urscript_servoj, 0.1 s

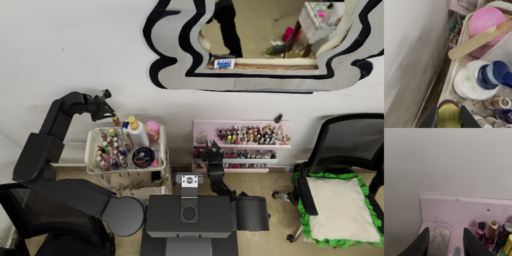R joints -9 18 47 -125 8 -44 46, 395 -100 183, 99 9 -13, 9 -100 0, 30. L joints 105 -69 -97 77 109 -57 -68, 445 352 352, 23 -59 -77, -92 -40 3, 19. Camera -171 -1 1218, 53 -1 -85, 1 -100 1
servoj([-0.1555, 0.3154, 0.8135, -2.1826, 0.1355, -0.7643, 0.7946]) # right
rq_move(179) # right
servoj([1.8361, -1.1970, -1.6929, 1.3366, 1.9075, -0.9962, -1.1912]) # left
rq_move(206) # left

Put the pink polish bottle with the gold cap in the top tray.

servoj([-0.0246, 0.1729, 0.7977, -2.0214, 0.3620, -0.9473, 0.7836]) # right
rq_move(178) # right
servoj([1.8753, -1.3675, -1.6749, 1.6266, 1.8522, -0.8043, -1.1584]) # left
rq_move(240) # left
